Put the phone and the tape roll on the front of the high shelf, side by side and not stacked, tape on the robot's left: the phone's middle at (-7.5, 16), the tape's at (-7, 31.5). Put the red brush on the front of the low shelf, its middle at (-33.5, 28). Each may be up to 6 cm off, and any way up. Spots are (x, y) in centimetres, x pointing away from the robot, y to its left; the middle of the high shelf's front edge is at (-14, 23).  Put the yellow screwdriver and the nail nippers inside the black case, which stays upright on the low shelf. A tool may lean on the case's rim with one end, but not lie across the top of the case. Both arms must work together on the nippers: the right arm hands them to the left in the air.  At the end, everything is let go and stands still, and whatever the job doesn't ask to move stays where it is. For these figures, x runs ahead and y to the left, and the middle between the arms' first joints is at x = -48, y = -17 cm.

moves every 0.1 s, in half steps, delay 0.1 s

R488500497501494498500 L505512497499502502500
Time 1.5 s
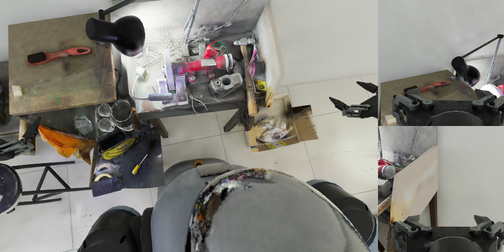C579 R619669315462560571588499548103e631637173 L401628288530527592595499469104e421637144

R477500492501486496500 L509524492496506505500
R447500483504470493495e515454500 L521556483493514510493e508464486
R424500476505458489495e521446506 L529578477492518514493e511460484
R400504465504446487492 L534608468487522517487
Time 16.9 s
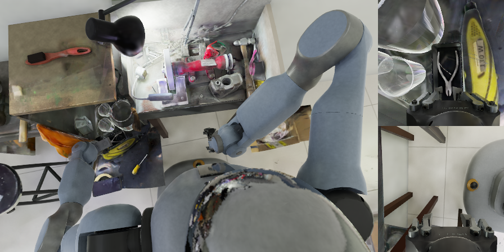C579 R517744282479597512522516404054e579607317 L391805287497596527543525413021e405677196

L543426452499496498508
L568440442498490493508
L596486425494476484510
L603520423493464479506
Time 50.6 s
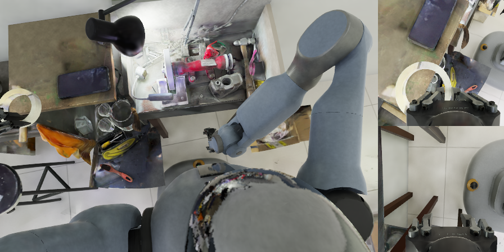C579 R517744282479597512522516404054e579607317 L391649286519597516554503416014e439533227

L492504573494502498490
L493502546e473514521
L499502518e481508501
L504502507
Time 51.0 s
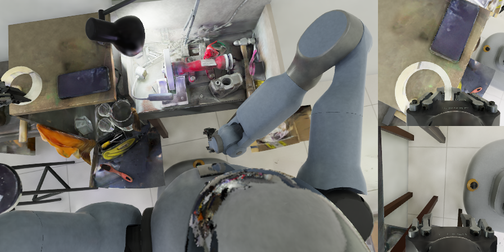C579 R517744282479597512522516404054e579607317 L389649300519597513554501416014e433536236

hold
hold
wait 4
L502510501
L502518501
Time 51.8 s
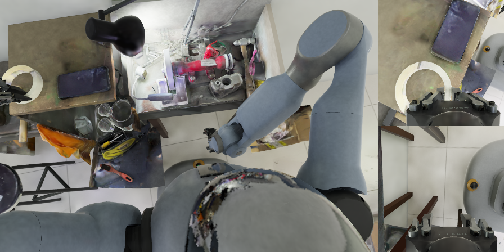C579 R517744282479597512522516404054e579607317 L389650300519597513553501416014e432537236

L502530501
L504536501
L504534499
L504528499
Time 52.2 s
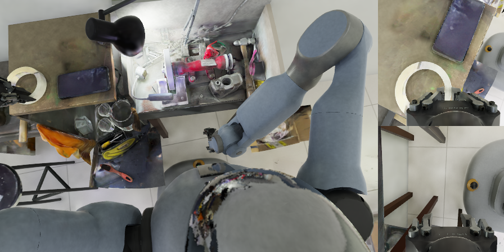C579 R517744282479597512522516404054e579607317 L389655301519597513554501416014e431538237

L502516499498500499520e488506499
L503508497498500499520e491504495
L502502499500500500517
L502502499500502500505
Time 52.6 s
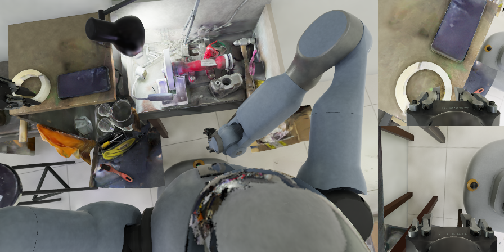C579 R517744282479597512522516404054e579607317 L389657301519597513554500416030e429538238

hold
hold
L501488498
L500476500
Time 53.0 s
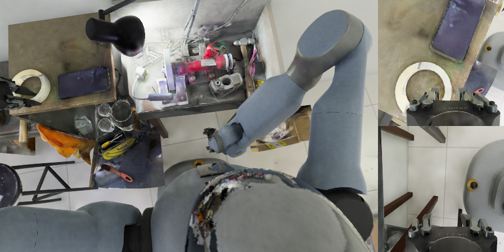C579 R517744282479597512522516404054e579607317 L390657301520597512553500415032e430538237

L498448501
L496426499
L491424479501498502512
L488434455501498502512e508486436
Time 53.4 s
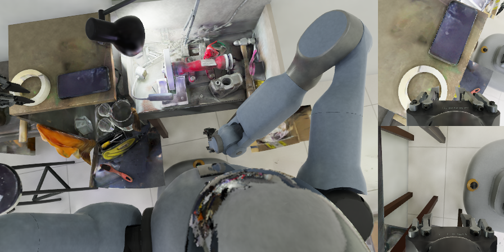C579 R517744282479597512522516404054e579607317 L391647299520597512553499415034e432536233

L489458457500498500512e500492442
L496476472502500499506
L498490485
L500496494
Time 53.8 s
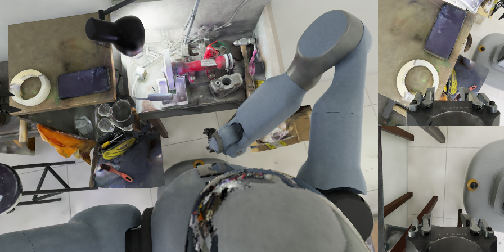C579 R517744282479597512522516404054e579607317 L389639293520597512553500415047e433534225

hold
hold
hold
hold
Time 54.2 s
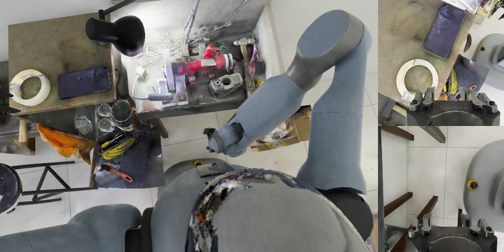C579 R517744282479597512522516404054e579607317 L389639292520597513553500415047e433534224

hold
hold
hold
hold
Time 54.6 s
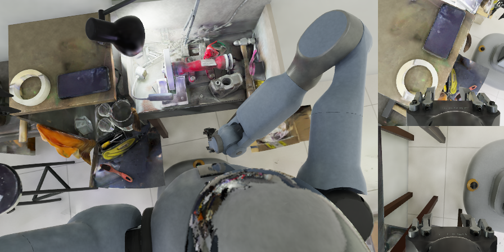C579 R517744282479597512522516404054e579607317 L389639292520597513553500415047e433534224

hold
hold
hold
hold
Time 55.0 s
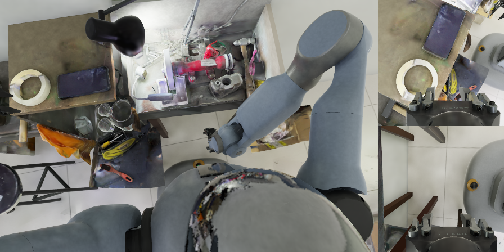C579 R517744282479597512522516404054e579607317 L389639292520597513553500415047e433534224

done
